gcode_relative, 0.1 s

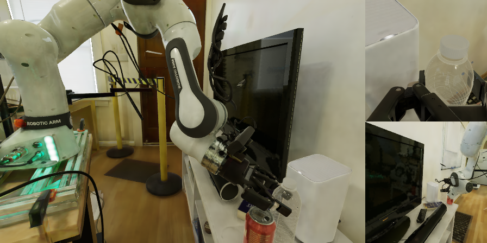R 534 -443 135, 53 -76 -38, -82 -57 1, 60. Camera 167 -666 433, 39 88 -27, 92 -40 0

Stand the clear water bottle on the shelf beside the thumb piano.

G91 G1 X-0.9 Y-0.2 Z1.0 A0.1 B-0.5 C0.0 S19.9
